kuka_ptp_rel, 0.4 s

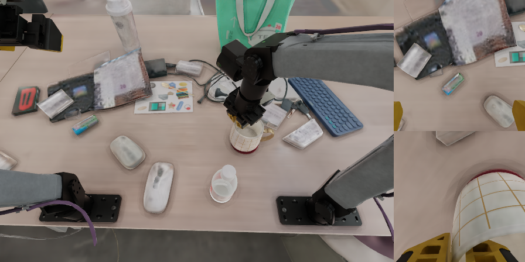R joints 40 95 66 -57 0 89, 235 -116 72, 6 5 -100, -76 -65 -8, 8. L joints 12 77 96 -82 5 11, 277 351 294, 46 1 -89, -1 -100 -2, 93. Camera -83 -5 550, 51 2 -86, 1 -100 -1

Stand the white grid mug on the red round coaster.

R: PTP_REL {A1 0.00, A2 0.54, A3 -1.58, A4 2.08, A5 0.00, A6 0.00}
R: GRIP(0.0)
L: PTP_REL {A1 -2.49, A2 -11.70, A3 -18.51, A4 5.47, A5 17.10, A6 13.40}
